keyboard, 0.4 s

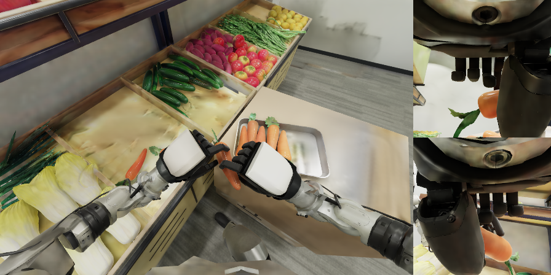R 39 369 165, -79 52 33, -54 -84 6, 27, tips -28 86 182, -24 128 190, -32 92 126, -46 99 117, -68 102 119. L 20 376 201, 88 46 8, -44 88 -18, 51, tips -65 -74 180, -68 -141 188, -57 -90 120, -70 -97 107, -91 -102 104. Camera 830, -3 81 58, 100 4 0

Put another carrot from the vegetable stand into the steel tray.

R> d25 f1 w2 e1 l1 x27 L> a25 r10 s1 j1 z7
